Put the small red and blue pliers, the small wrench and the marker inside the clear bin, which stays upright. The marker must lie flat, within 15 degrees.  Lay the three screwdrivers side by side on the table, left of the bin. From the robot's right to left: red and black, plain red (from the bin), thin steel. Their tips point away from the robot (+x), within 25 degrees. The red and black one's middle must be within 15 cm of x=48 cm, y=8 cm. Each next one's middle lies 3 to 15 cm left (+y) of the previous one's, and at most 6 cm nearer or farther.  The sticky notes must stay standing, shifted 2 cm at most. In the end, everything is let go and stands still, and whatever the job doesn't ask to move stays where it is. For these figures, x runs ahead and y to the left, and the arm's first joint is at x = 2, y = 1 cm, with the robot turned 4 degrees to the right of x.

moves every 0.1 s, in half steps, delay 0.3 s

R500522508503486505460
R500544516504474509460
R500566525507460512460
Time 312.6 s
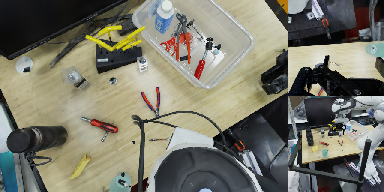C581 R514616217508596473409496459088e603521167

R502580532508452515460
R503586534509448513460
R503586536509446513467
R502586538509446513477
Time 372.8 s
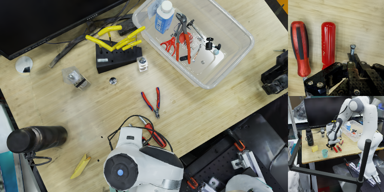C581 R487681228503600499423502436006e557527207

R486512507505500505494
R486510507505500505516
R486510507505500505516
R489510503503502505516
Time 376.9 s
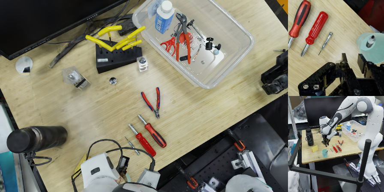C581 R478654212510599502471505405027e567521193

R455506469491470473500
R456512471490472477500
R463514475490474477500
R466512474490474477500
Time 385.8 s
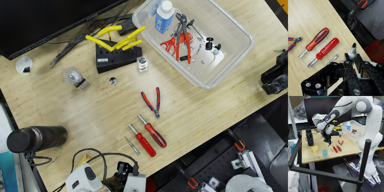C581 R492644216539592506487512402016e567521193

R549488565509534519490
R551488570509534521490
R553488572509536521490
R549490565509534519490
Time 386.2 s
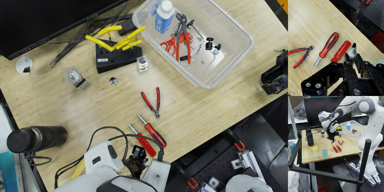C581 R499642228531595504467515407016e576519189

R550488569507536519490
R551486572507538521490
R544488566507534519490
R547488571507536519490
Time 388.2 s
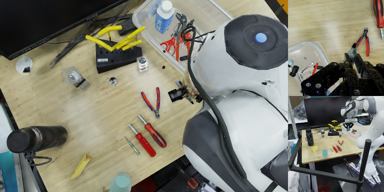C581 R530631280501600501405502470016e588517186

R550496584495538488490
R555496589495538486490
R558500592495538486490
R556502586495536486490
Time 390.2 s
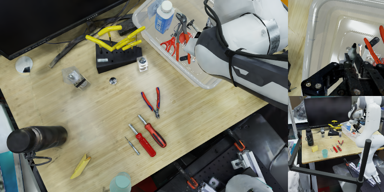C581 R556657314515599494420515559016e577527222

R518562501505516491490
R518552501504510493490
R518546501504506495490
R519542499504504495490
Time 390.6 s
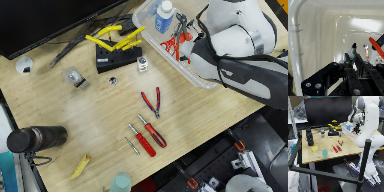C581 R557667314517598493430517570016e574530228

R519540499504502495490
R516532500
R515530500
R515530500
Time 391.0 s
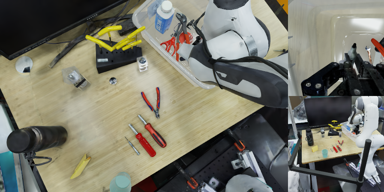C581 R558672314517598493433517572016e573532230

R517532498
R517532498
R517528498
R515522500
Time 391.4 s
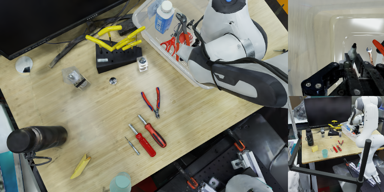C581 R558674313518598494433517573016e573532231

R515518500501498496514
R515514500501498496511
R515514500501498496511
R515514500
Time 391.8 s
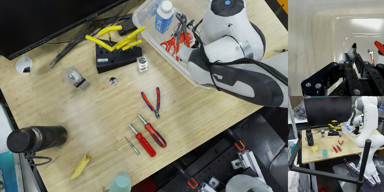C581 R558676313518598494433517573016e572533232

R513514499
R508510500
R504506499
hold
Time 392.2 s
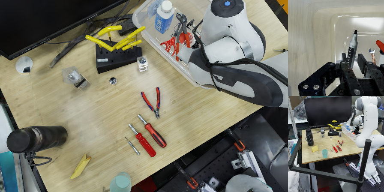C581 R559677313519598494433517572027e572533233

hold
hold
hold
hold
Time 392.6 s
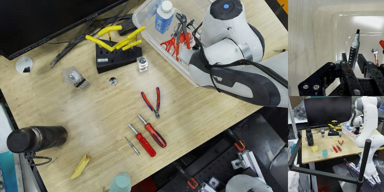C581 R560677314519598495433517572027e573533232

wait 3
R497470503
R492444506
R485400510501492504500
R478362506497482510500
R461342490496472515500
R444334470495464519500
R431366448492464521500
R426400430493466519500
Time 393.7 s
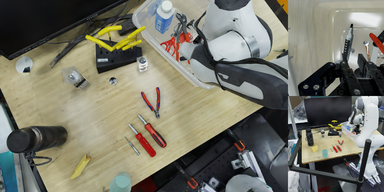C581 R558664317517598498429514569027e575529226

R426430420491470518500
R445458429492476514500
R443472427492478514500
R440480424494476515500
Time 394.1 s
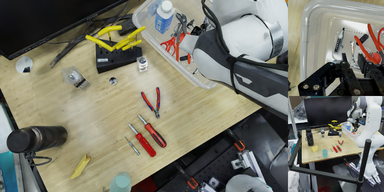C581 R547646313510600502418507557027e578523215

R431484417494474515500
R440486430496478514500
R438488429497478512500
R436492429497476510500
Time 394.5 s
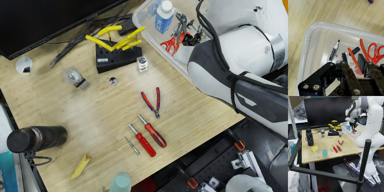C581 R539643304505600501413504549027e580521208

R429496425497474510500
R441498436498478508500
R441508436498476508500
R441518436498476508500
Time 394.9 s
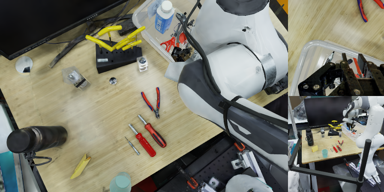C581 R529643294503600501408503538027e580520203

R433526432498474508500
R445522444496478505500
R450538449496478505500
R456554457496478505500
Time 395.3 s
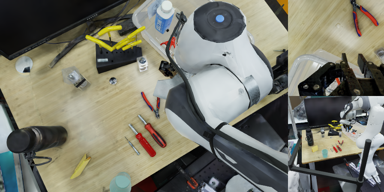C581 R522645287503600501405502530027e579519202

R459566462496476505500
R463566467495478505500
R471562478495480505500
R478554488497482503500
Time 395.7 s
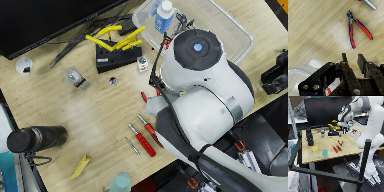C581 R516652279502600502402502519027e577520203

R483548495497484503500
R486540496497486503500
R488534497497488503500
R488528497498490501500
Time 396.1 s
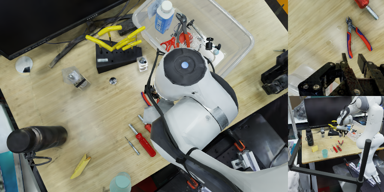C581 R514659277501600501401501514027e574521206

R488526497498490501500
R488524497498490501500
R490524499498488501500
R490522499499490502500
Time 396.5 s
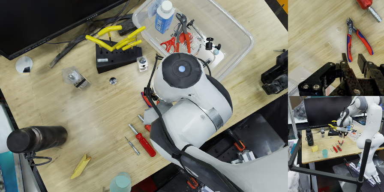C581 R513664277501600501401501511027e572522209

R492516500499490502500
R492512500499492502500
R494506500498494501500
R494504500498494501500
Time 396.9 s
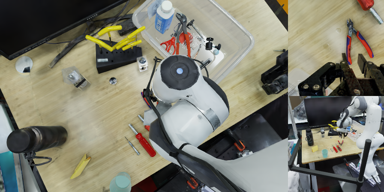C581 R513666277501600501400501509027e571523210

R494504500498494501500
R494504500498494501500
R494504500
R496502501
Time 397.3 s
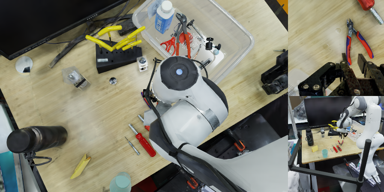C581 R512666277501600501400501508027e570523211

R495502503
R496500505
R497500503
hold
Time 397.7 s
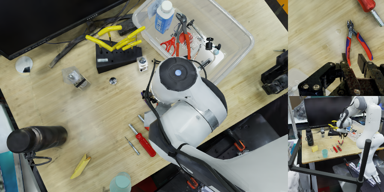C581 R512667276501600500400501505027e570523211

hold
hold
hold
hold
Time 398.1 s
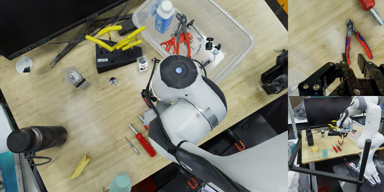C581 R512667277500600500400500506027e570524212

hold
R501520498
R501540498
R498558499
R498566499502498499500
R500564500
R501550502
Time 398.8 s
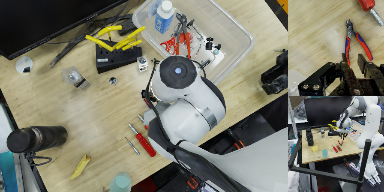C581 R512670276500600499400500506027e569525214

R501538504
R500530506
R500524508
R502522509
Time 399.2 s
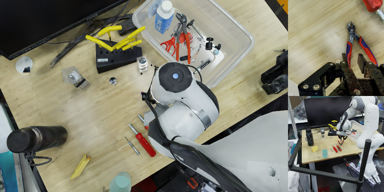C581 R511678275499600498400499505027e565528219

R502518509
R504518507
R504518507
R504518507
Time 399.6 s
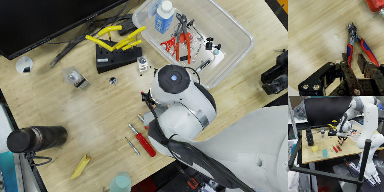C581 R511681276499600498400499505027e564529221

R502514507
R502510507
R502506507
R502502507
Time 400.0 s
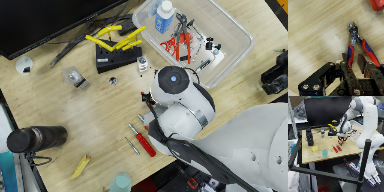C581 R511684276499600498400499505027e563530222

R502502507
R501502504
hold
hold
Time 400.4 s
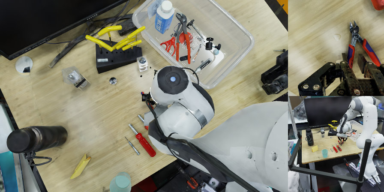C581 R511684276500600499400500504027e562531223

hold
hold
hold
hold
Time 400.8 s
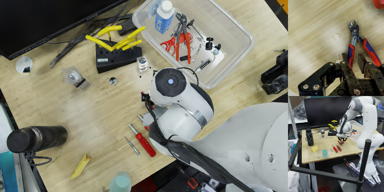C581 R511684276500600500400500505027e562531222

hold
R501500498498500501473
R501500498498500501473
R501500498498500501476
R500500500499500502487
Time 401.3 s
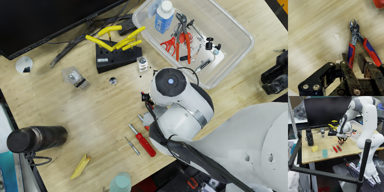C581 R511684277501600500400500505018e562531223

R500500500499500502488
R501500498499500502488
R501500498498500501488
hold
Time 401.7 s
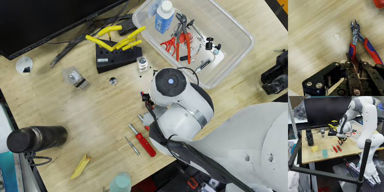C581 R511684277500600500400500505012e562531223

hold
hold
hold
hold
hold
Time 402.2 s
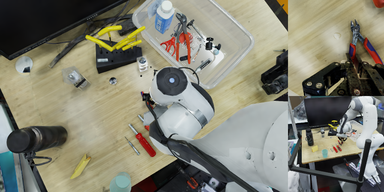C581 R511684277500600500400500506012e562531223

hold
hold
R501474498
R501448498
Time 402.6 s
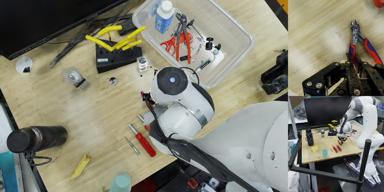C581 R511684277500600500400500505012e562531223

R502404501502496501490
R506364502502492499490
R517334507504488499490
R526318511504486499490
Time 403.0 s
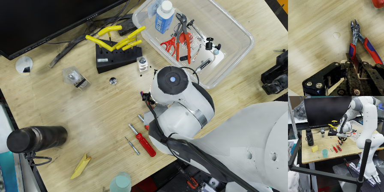C581 R511682277499600500400499504012e564529220

R528362505504490501490
R539372517504490501490
R548380528502488501490
R568388554502486499490
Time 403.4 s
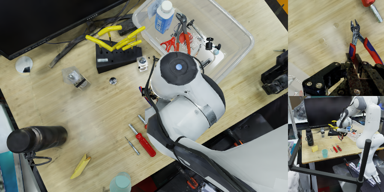C581 R511659281497600502400497497012e572523209

R580390578504486501490
R583414585504488501490
R577438581502488501490
R569460575500490500490
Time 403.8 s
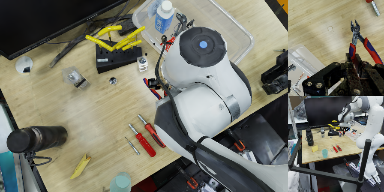C581 R519645290496600504401497489012e578520203

R547474550500492500490
R544482553500492500490
R544486560500492500490
R553488572500492500490
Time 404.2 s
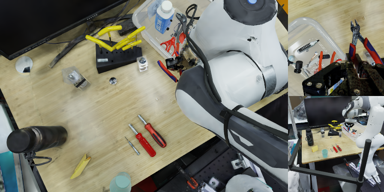C581 R529639300495600506401496483012e581519202

R544490560
R545500564498494499490
R544508566498492499490
R550514576500492500490
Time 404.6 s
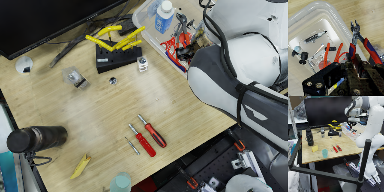C581 R535638308494600508402496479012e581520205

R539510562
R535526561500494500490
R528540564502492501490
R529554570504492501490
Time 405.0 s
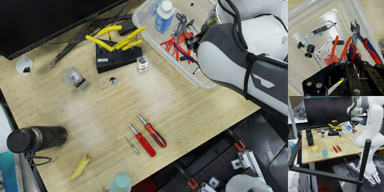C581 R542640316493599507403495475012e580521211

R523544560504494499490
R518556555504494499490
R513564551504494499490
R509576550506492502490
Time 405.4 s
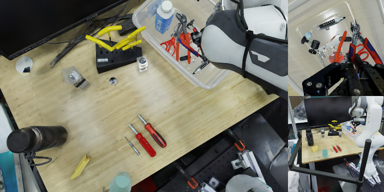C581 R547648324492599507405495470012e579525219

R509560542506494502490
R504566538506494502490
R499564533506494500490
R494562529506494500490
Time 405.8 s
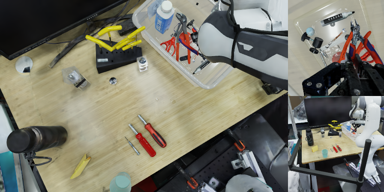C581 R548658328492599508406495466012e577529227

R493554527504494501490
R493546525
R496534524
R496526522
